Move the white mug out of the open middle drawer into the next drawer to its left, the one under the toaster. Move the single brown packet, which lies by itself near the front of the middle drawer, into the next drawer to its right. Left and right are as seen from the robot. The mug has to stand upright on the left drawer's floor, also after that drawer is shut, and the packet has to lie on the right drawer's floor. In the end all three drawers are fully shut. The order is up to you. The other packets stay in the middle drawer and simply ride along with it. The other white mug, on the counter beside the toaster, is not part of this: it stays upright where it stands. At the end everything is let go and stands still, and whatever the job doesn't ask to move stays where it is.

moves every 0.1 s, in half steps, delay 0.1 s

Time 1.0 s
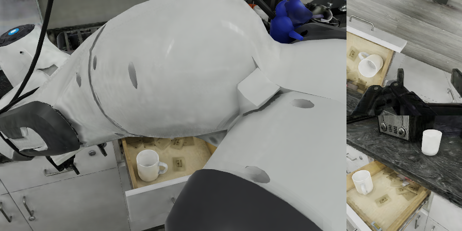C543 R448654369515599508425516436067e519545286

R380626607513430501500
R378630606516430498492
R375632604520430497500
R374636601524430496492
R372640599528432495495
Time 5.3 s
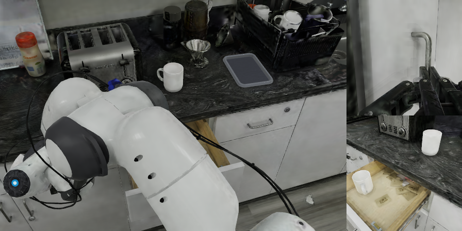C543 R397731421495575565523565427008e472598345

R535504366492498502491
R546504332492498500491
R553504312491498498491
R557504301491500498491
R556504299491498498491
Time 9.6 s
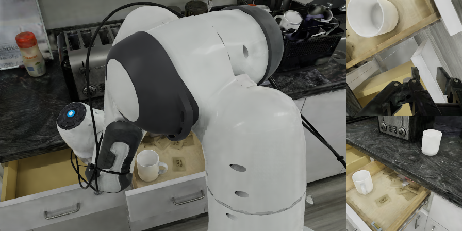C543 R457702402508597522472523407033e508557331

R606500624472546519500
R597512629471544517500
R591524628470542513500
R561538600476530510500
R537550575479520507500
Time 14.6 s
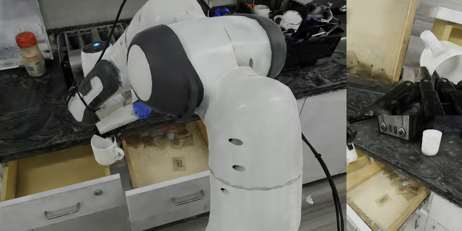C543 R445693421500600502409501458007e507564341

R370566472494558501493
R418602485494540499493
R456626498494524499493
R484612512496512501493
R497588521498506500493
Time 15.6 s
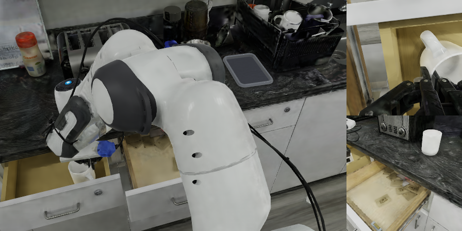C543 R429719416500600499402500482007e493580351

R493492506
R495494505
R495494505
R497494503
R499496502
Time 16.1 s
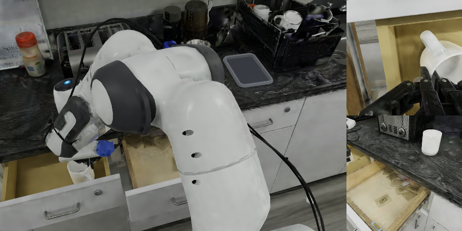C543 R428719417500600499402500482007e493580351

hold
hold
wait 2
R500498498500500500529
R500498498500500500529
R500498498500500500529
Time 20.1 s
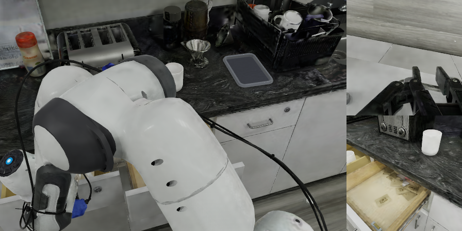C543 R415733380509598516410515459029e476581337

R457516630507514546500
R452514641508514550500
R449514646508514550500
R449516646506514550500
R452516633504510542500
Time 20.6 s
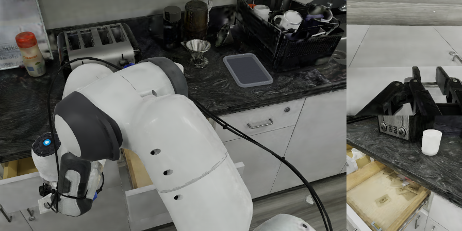C543 R407733402480596520406487469029e480588347

R455516618502506534500
R457512601502502524500
R458508588502500516500
R464506564502500510500
R472506544501500506500
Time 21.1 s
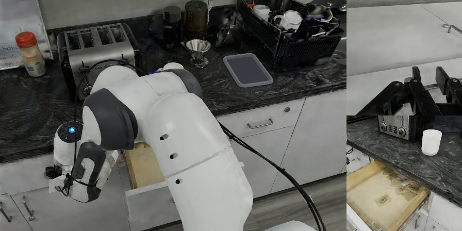C543 R403735417468592522408474471029e486597356

R478504526
R481504517
R496490491
R509476461499502502500
R553450448497526503500
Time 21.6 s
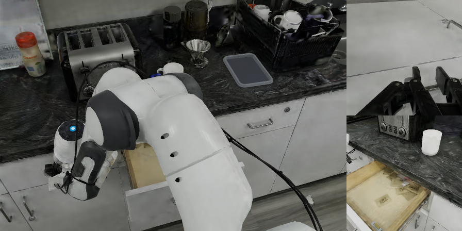C543 R402735418466592522408473471029e485596355

R602424436495550503500
R650402441493572504500
R676384447491586504500
R691374449492594508500
R695374448493598512500
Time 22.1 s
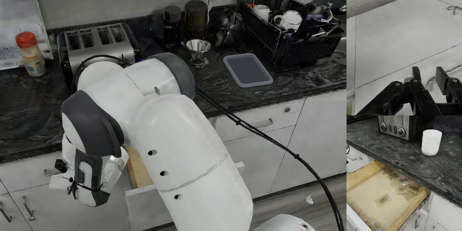C543 R418725414472591531405470503029e481584344

R696380444494598518500
R691386441497598521500
R685392441498596525500
R679398440500594527500
R644416442500578525500
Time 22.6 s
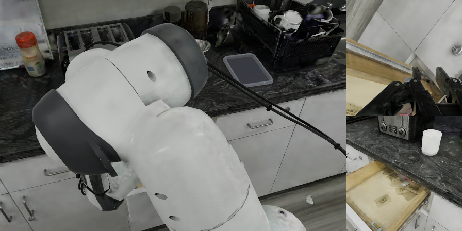C543 R450705413486588545427461555029e484564324

R616434445501562522500
R571462454500538516500
R542480463498522511500
R526492473498512509500
R520494481499508506500
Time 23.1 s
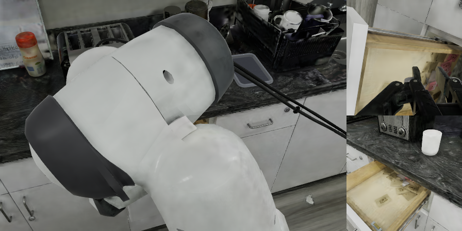C543 R465695407492587549450454573029e489556313

R519494483499506504500
R517494486499506504500
R513494487
R505494488
R502496493
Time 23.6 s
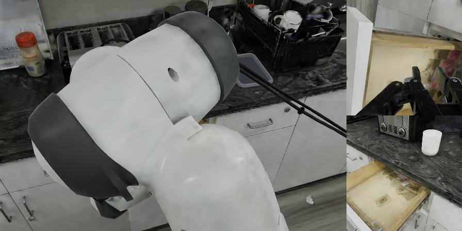C543 R467695406492587549453453575029e490556312

R499498496
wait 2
R501502504
R501502504
R501502504
R501502504
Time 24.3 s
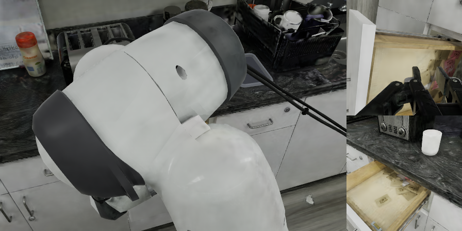C543 R467694405491587549454453575029e491555312

R501502504
R501502504
R501502504
R504502507e497502505
R517502519501504498500e494506508
R533504535501508494500e488510511
R556504554502512489500e481516517
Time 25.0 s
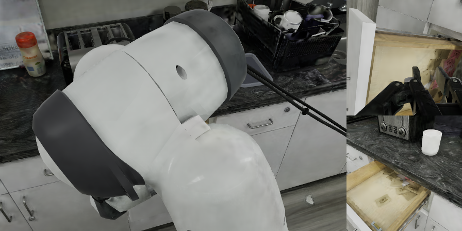C543 R469694406492587549454453575029e491555313

R578506574503516485500e473524525
R597510587502522483500e464530531
R614514596500524482500e458538539
R629516600499528480500e454546546
R644516603497530478500e449554552
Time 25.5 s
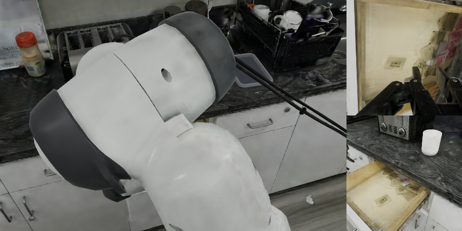C543 R485694417504585552460454579029e488558316

R652516601497532478500e446562556
R656518598495532481500e445570563
R661520595496532483500e449578570
R664524590494530485500e453586577
R662526584495528489500e459592584
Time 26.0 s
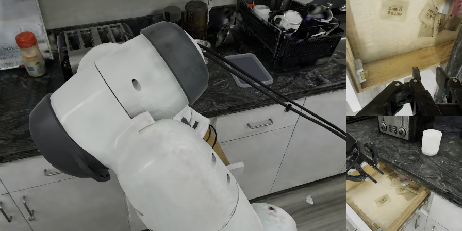C543 R516694433525584548473458587029e482566325

R658532581496526493500e465600587
R651536579497522497500e473606591
R643542579500518498500e481612593
R635546580502514500500e490616593
R625552581505508503500e500620593
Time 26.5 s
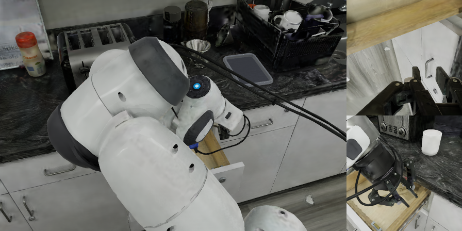C543 R547697443535583543487459590029e479580339

R617556583505504505500e510622590
R609560585507498504500e517624586
R604562588511494503500e526624582
R595564588513492503500e533624576
R589566587513488503500e540622571
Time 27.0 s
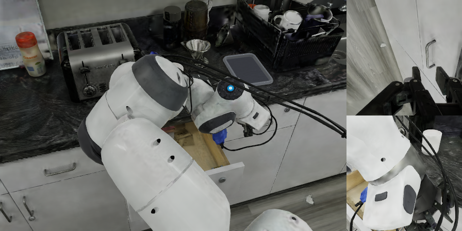C543 R570705454534581547492453588029e482599353

R582566585515486503500e546618563
R576566582515484503500e549612556
R568564578515482501500e551606549
R561562572515482501500e552598543
R553558567514482499500e552590537
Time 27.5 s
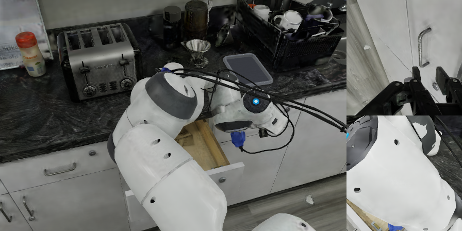C543 R583713465529577557487445582029e488613362

R545554559512484499500e548582529
R539548552510484500500e545572524
R531542544510486500500e540562519
R525536537508488500500e534552514
R517530529504492501500e528538512
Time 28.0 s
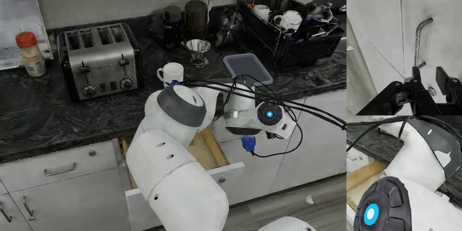C543 R590719472525572565479438576029e494624366

R510524522502494501500e523528509
R504520517
R503516514
R505516511
R506516509
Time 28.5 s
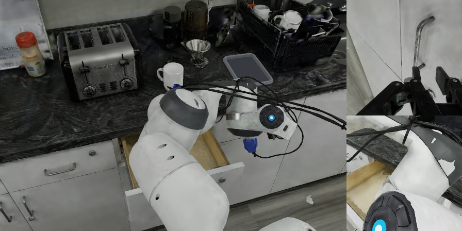C543 R591720474524570567477437574029e496627367

R506514507
R505512505
R503506503
hold
hold
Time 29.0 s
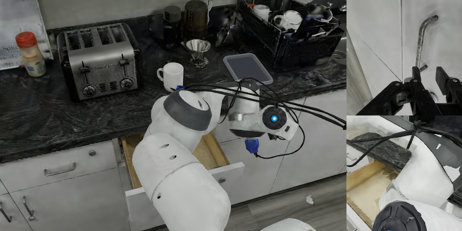C543 R592722475523570567477437574029e497629368

R496498499
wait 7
R505522511
R511548526
R515562537
R525574543e582542523
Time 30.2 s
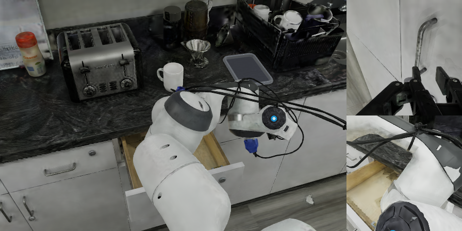C543 R591725478521571568477436574029e500630368

R526558531e577522520
R522536521
R516512517499500496471
R512500514499498494471
R505500511497498495475e529480509
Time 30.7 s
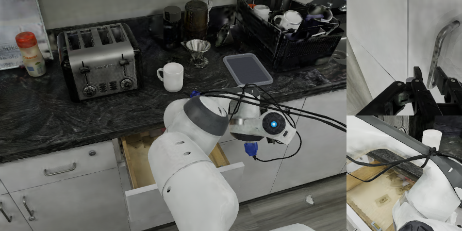C543 R594732480522570568479436574015e507634370

R504502507497498495485e527480508
R504506501497498495491
R504506501498498499491
R514506472498498499491
R523506443
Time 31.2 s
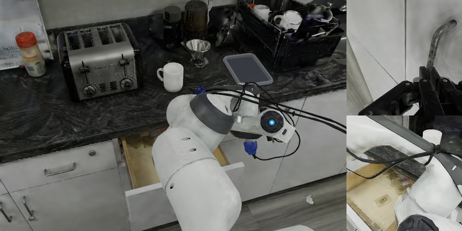C543 R594732481523570567478436574009e508631371

R535504399
R547504357
R558504325e467430492
R564504305e467432490
R564504305496504499491
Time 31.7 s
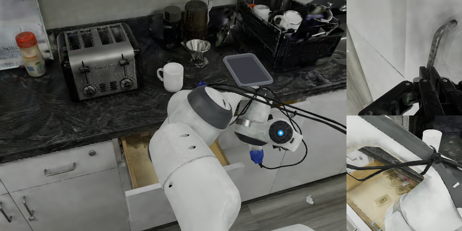C543 R598732467521569569476435573009e506626370

R562504314496504499491
R547504357495504497517
R535502397495504497517
R525502432497504497517
R511496462500502498507
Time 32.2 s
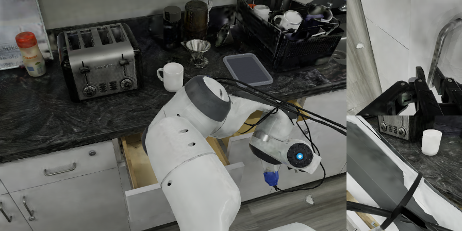C543 R605733447522571567477437574022e504619370

R505490478
R505490480
R505490480
R504492483
R503494489
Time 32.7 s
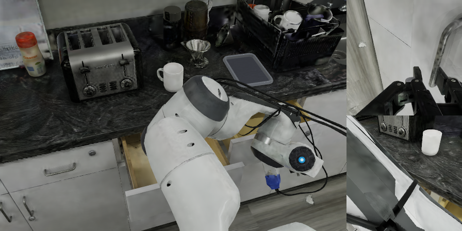C543 R606733444523571567477437574026e503619370

R501494496
R500496502
R499498506
R499498506
R499500506
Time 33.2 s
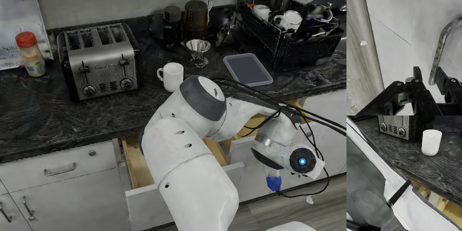C543 R606732443523571567477438575026e501618369

R499500506
R499500506
R499498506
R499498506
R499500506
R493476487
R484454467
R453416450489494488500
R423386436478488477500
R384368440463480466506
R361364443453476460506
R338384453447464461508
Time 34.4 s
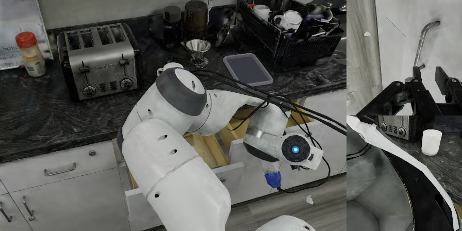C543 R595715436530575559461453579032e488607360

R331404459442456465500
R329436467442446475506
R332458477442440483500
R331478483446434490506
R331488490448432496500
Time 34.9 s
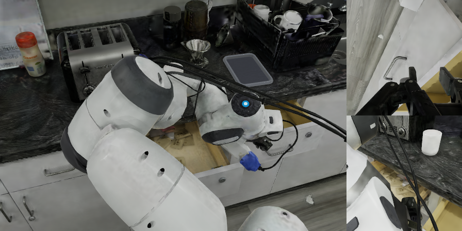C543 R565704433528587540430490571039e474591343

R325496493451432502506
R323500494452430506500
R324498497454430507505
R326496505455430511500
R335514513460432512506
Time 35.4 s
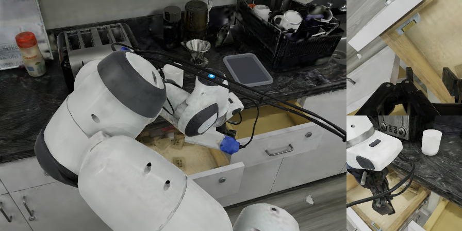C543 R531706430512598518405505532047e471583334

R344532517464434515500
R387576519474450511507
R429616519481466507500
R474622519490480500505
R501614520493490498500
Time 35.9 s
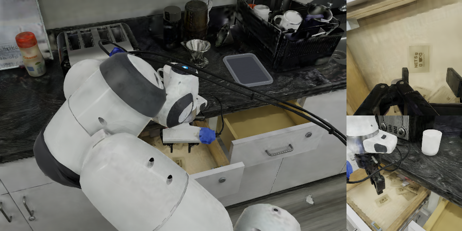C543 R504718429498600500400498496057e471586336

R510578524
R509546529
R503520528
R496510528
R495506524
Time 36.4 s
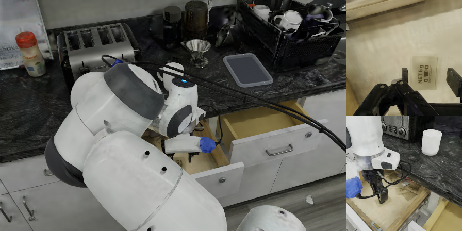C543 R505727429499600498400499495058e471593341

R499508523
R502510518
R503510514
R504508507
R503504503
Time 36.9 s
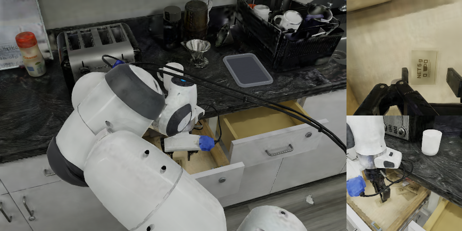C543 R505728432499600499400499494058e471594342

hold
hold
hold
R498496499
R498498499
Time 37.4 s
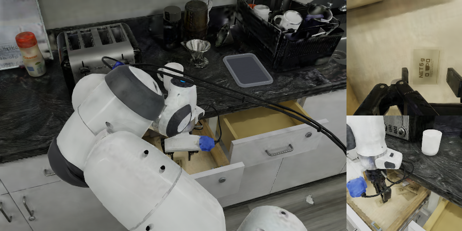C543 R505728433500600499400500494058e471595342

R498498499
R498498499
R497498497
R497498497
R493502504
R486506510500498500500
R488524509
R494542508
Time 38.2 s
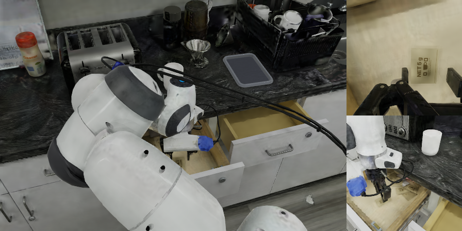C543 R503729433499600499400499494058e470596343

R501552506
R510554506
R512544507
R511534510
R509520510
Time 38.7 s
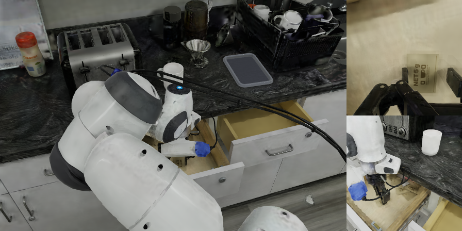C543 R503735433500600499400500495058e470599344

R507512511
R506508509
R506506509
R508508506
R508508506
R508508506500498500460
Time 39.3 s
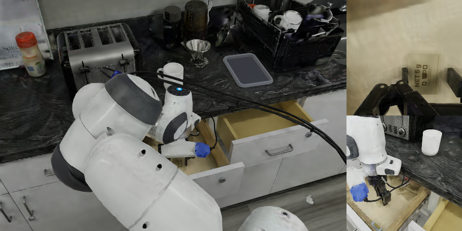C543 R503737433500600499400500495058e470601344

R505506505500498500460
R502506501500496500460
R501504494500496500460
R500474492500496500460
R500442492500498500460
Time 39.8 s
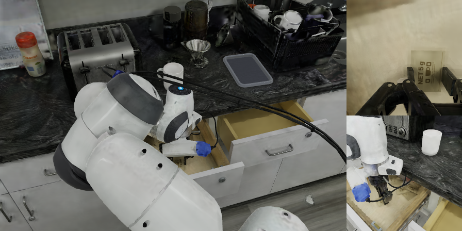C543 R504736435500600500400500494044e470600344

R502390491
R501340485
R527320483495498497490
R551322481493500496490
R596370489490500492490
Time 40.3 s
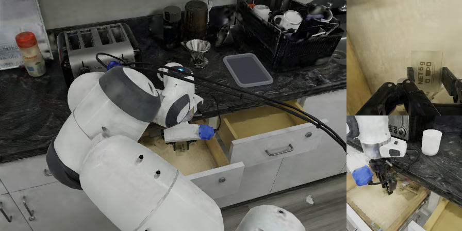C543 R507718440503600504400504492044e470594341

R631418499491500488490
R657458511490498484490
R668482521489494482490
R670488537490492478490
R670488547492492475490
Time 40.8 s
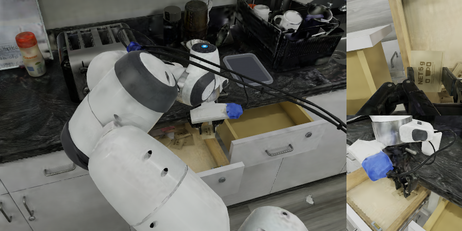C543 R535704446512599504401513491044e478591346

R667488554491490473490
R666488556491490473490
R660506558491488480490
R658524558491486488490
R616574544488482511490
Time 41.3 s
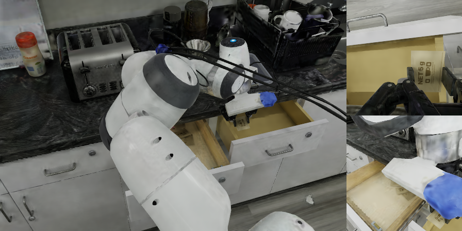C543 R564704456523597504404524486044e489599358

R571618530486480534490
R528626520488482542490
R504610517491484541490
R489580515494488528490
R481558513496492517490
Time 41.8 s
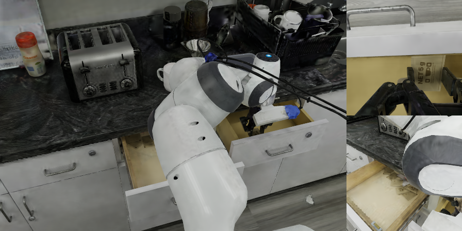C543 R578725459506600501403506477044e509610370

R476544510496494509490
R477538508497496505490
R481522507497496505490
R489510505
R493498504
